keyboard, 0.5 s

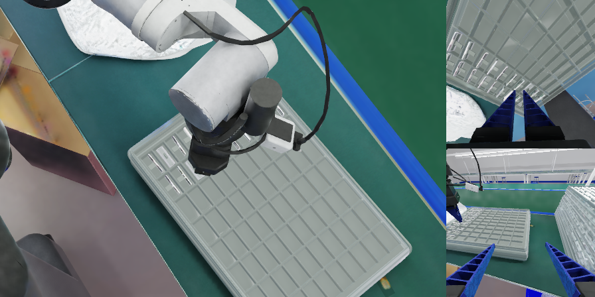R 54 944 -2, 64 30 71, 74 2 -68, 103. L -24 997 304, -5 100 -4, -17 -5 -98, 17. Camera 1105, 0 96 30, 100 0 0

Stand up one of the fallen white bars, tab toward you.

L> a4 r1 s3 i2 q45 j5
